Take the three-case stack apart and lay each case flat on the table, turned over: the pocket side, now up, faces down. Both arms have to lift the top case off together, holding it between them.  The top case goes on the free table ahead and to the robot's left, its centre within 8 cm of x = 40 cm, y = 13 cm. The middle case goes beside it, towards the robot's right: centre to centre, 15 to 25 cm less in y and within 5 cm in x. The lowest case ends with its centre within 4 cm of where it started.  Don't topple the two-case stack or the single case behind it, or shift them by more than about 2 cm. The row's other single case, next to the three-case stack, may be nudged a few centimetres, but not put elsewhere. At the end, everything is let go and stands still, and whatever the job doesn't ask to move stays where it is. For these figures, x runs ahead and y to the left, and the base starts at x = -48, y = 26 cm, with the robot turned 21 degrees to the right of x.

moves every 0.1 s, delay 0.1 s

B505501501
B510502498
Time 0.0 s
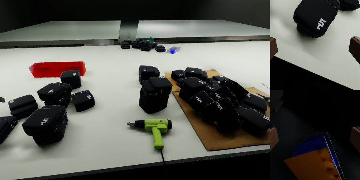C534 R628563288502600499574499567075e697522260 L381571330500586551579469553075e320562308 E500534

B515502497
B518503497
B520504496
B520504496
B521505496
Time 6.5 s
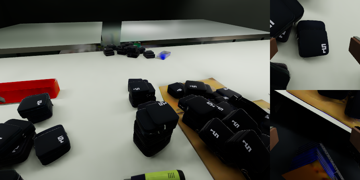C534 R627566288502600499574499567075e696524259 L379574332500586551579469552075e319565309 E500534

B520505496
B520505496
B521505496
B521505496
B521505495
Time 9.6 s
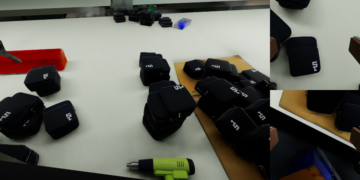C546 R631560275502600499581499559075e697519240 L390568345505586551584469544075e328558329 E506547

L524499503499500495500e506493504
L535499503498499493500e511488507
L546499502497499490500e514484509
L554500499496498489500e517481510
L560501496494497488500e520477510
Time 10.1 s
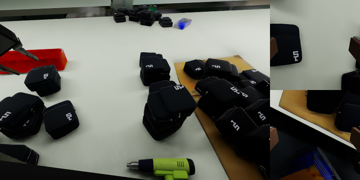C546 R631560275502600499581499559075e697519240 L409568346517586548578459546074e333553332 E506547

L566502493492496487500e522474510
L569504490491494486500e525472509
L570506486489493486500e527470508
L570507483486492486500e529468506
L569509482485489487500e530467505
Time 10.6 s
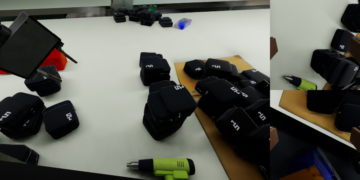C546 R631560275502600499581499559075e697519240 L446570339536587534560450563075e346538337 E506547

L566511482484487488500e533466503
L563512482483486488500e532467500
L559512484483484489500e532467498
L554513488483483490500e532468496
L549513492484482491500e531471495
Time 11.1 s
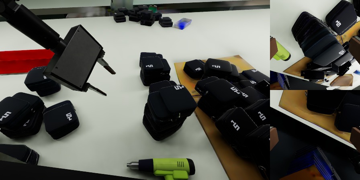C546 R631560275502600499581499559075e697519240 L481576330550585518528465589075e363521337 E506547

L544512496485482491500e530473493
L539512500486483492500e527475492
L533511504488484493500e525478492
L528509506490485494500e522481492
L523507507491487494500e519485493
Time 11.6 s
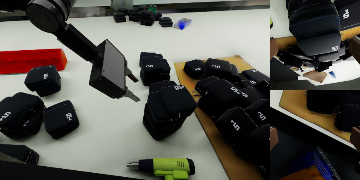C546 R631560275502600499581499559075e697519240 L503582329558580513493489599075e377508333 E506547

L517505507493489495500e514488494
L511504506495492497500e511491495
L507502504497496498500e507495497
L502501502e503498499
hold
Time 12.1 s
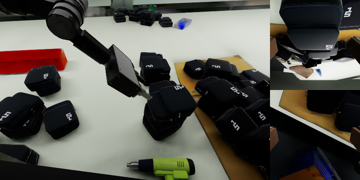C546 R631560275502600499581499559075e697519240 L510584331562578514478500598075e383503331 E506547

hold
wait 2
R499500502500499500500e500500502
R494500507500496502500e498499506
R488500514499492504500e496498513
R483500521498489505500e494497520
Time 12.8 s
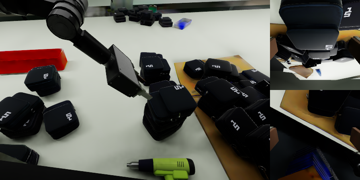C546 R630560277500600499578501562075e696518242 L510584331562577514478500598075e383502330 E506547

R478501528498486506500e492498526
R474503533499484508500e490500531
R470505538499482509500e489502535
R466507541499480510500e487504539
R462509544500479511500e485508542
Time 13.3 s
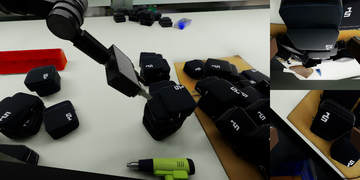C546 R614562297484599495551513585075e690519260 L510584331562577514478500597075e383502330 E506547

R460513546501479512500e484513543
R458516546502479513500e483517543
R457519545503479514500e482521542
R458521543503481514500e481524541
R459523541503482513500e480526538
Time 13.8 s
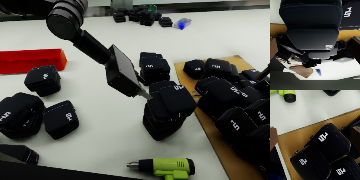C546 R594569320465593490514515598075e683526280 L510584331562577514478500597075e383502330 E506547

R460524538504484512500e480527535
R463524534505486511500e482528530
R467523530504488511500e483527526
R472522525504490509500e485524521
R478519519503492507500e488520516
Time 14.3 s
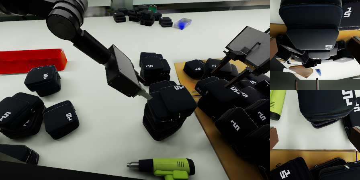C546 R575581340449585487485506599075e673540296 L510584331562577514478500597075e383502330 E506547

R483513513502495506500e491515511
R490508507501497503500e495509506
R497504503e498504503
hold
hold
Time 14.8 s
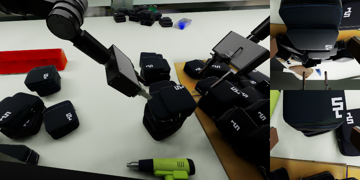C546 R569585345444582486477502597075e670546301 L510584331562577514478500597075e383502330 E506547

hold
hold
R497505499501499500460 L502505498500499501486
R494510497501499501460 L504510497500498501486
R495509497500499501460 L504509497501499500494
R496510498500499500461 L503510498
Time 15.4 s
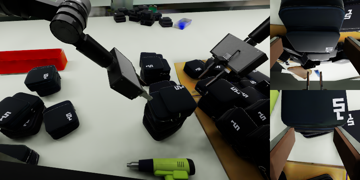C546 R567588344444582486476501597032e670547301 L511586331561578515476500597063e386501330 E506547

R495512499501499500475 L503512498500499501500
R495513498500498500500 L503513497
R495514498 L503513497500499500500
R495513498500499500500 L503513498
R497513498 L502513499500499501500
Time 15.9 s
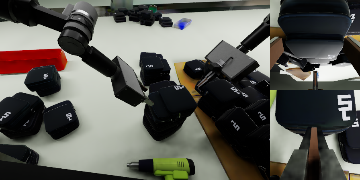C546 R565594343444582485474500597000e669550302 L513592329561578516474500597062e391500329 E506547

R499514499 L501514499
R499514499 L501514499e506506504
R499514499501499500500 L500514499e505507505
R499513500 L501513499
R500513500 L500513500
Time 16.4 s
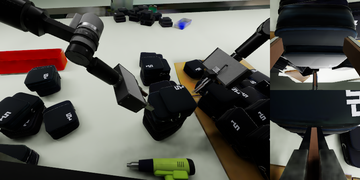C546 R564601343444582485473499596000e670554303 L513600329560578517473500596062e395501329 E506547

R500513500 L500514499
R500513500 L500513499
R500512499 L500511500
R500510499 L500510500
R500509500 L500510500
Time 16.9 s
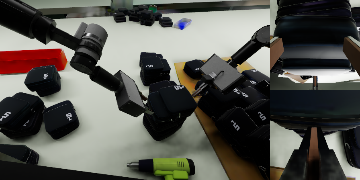C546 R564608343444582485473499596000e670557302 L513606329560578517473500596062e399501329 E506547

R500506500 L500506500e501506504
R500506500 L500505500e500506505
R500507500 L500506500
R500507500 L500507500
R501506500 L500506499
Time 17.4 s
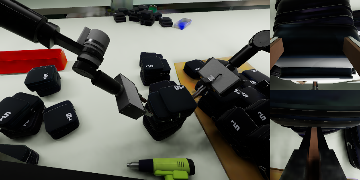C546 R564611343444582485473499596000e670559302 L513609329560578517473500596062e400502330 E506547

R501505500 L500505500
R500505500 L500505500
R498503499 L502503500
R497502499 L503502501e500507505
R497501499 L503501501e499508506
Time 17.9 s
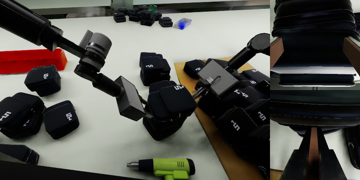C546 R563613343444582485473499596000e670560302 L514612329560579517473500596062e402503330 E506547

R497501499 L503501500
R497501499 L503501501
R498501499 L503501501
hold
R498500500 L502500500
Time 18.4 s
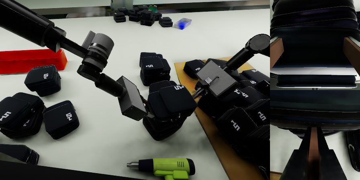C546 R562614342444582485473499596000e670560303 L515612329560579516473500596062e403505332 E506547

R497500499 L502500501
R498500499 L502500501e499506504
R498500499 L503500500e499507504
R497500499 L504500500
R497500499 L503500501
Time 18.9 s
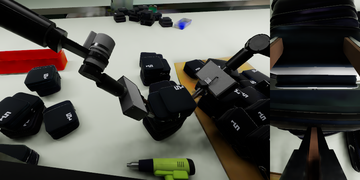C546 R561614342445582485473499596000e669560303 L516612330559579517473500596062e402507333 E506547

R497500499 L503500501
R496500499 L503500501
R496500499 L504500501
R500500500 L500500500 B500500500
R500500500 L500500500500500500500
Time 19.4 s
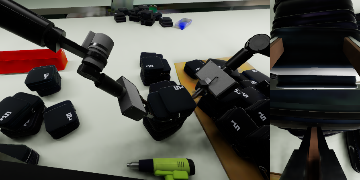C546 R561614342445582485473499596000e669560303 L515612329559579516473500596062e402506333 E506547

L498501498
R505500501 L494500498
R505500501 L495500499
hold
hold
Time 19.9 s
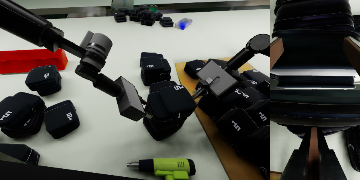C547 R559613337445582484471499596000e667559299 L510611322559579518471501596062e398505324 E506547

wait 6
R499500500 L501500500
R498500500 L502500501
R498501500 L502500501501501499500
R498501500 L502500501
R498500500 L502500501
R498500500 L502500501
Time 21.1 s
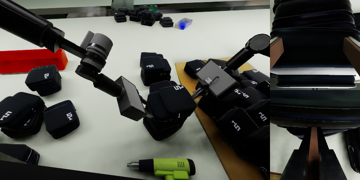C547 R559613337445582484471499596000e667559300 L511611323559578518471500596062e398505324 E506547

R498500499 L502500501
R498500499 L502500500e499506504
R498500500 L502500500e499507505
R497500500 L503500500
R498500500 L502500500
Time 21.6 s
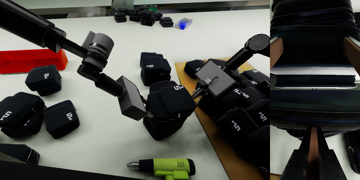C547 R558613337445582484471499596000e667559300 L512611323559579518471500596062e398507325 E506547

R498500499 L502500500
R497500499 L502500500
R497500499 L503500501
R497500499 L503500501
R497500499 L502500500
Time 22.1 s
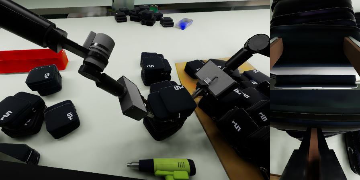C547 R558613337445582484471499596000e666559300 L512611323559579518471500596062e398507325 E506547

R496501499
R496501499 Le498504503 B500500495
R496501499 Le498504503 B500500493
R496501499 B500500492
R496501499 B500500491
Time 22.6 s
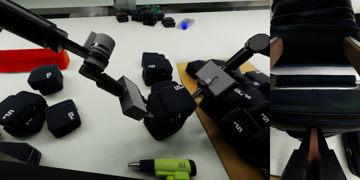C547 R558613337445582484471499596000e667559300 L513611323559579518471500596062e398508326 E506547

R496501499 B500500490
R496500499 B500500488
R496500499 B500500487
R496501499 B500500486
R496501499 B500500485
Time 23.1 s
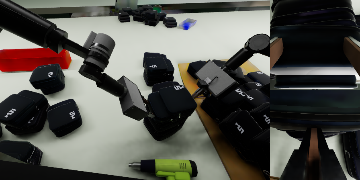C547 R558613337445582484471499596000e667559300 L513611323559579518471500596062e398508326 E506547

R496501499 B500500483
R496501499 B500500482
R496501499 B500500481
R495498499 L502497501 B500500479
R495496499 L502495501 B500500478
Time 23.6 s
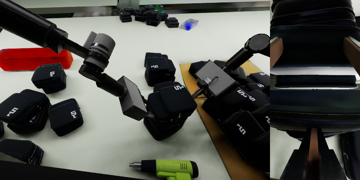C547 R558613337445582484471499596000e666559300 L513611323559579518471500596062e398508326 E506547

R495491498 L503490501 B500500477
R495486498 L504485501 B500500476
R495488498 L504488501 B500500474
R493491498499501503500 L502488502501501497500 B500500472
R491491497499502505500 L501486503501502495500 B500500471
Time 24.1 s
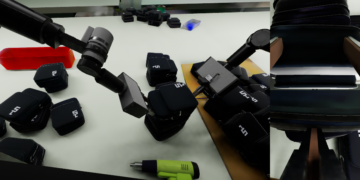C547 R558609337445582484471499596000e666557300 L512607323559579518471500596062e395508325 E506547

R489491496499502505500 L499485502501502495500 B500500470
R487491496498502505500 L498485502502502495500 B500500468
R487491496498502505500 L498485502502502495500e481506504 B500500467
R488494496499501503500 L499490501501502497500e486509505 B500500466
R487495496499502504500 L498491501500502496500 B500500464
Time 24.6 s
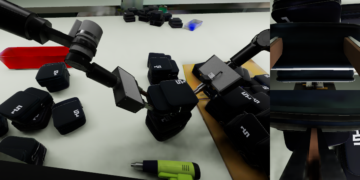C547 R556605336438577484475499597000e669558298 L511600324566573518474500597062e387508326 E506547

R486494496499503505500 L497488503501503495500 B500500463
R486494495499503505500 L495487504502504495500 B500500462
R500500500500500500500 L500500500500500500500 B500500500
R500500500500500500500 L500500500500500500500
R488494500500503503500 L502493500502503497500
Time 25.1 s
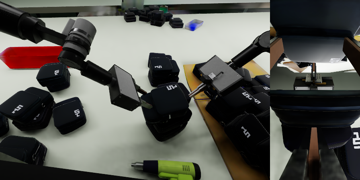C547 R556604335435575486477499597000e670559297 L510597324569571516477500597062e382510327 E506547

R495499497 L500497501
B500500505
hold
hold
hold
